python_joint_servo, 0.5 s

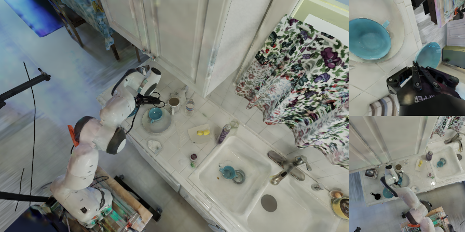R joints 2 41 14 -79 11 99 -47, 598 214 315, -41 26 -88, -74 47 48, 2. Camera 240 -392 1438, 36 28 -89, 61 -79 0
arm.servo_j([0.033, 0.722, 0.239, -1.383, 0.197, 1.731, -0.816])
arm.gripper.move(0.002)

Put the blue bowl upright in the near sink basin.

arm.servo_j([0.031, 0.737, 0.245, -1.365, 0.193, 1.727, -0.814])
arm.gripper.move(0.000)
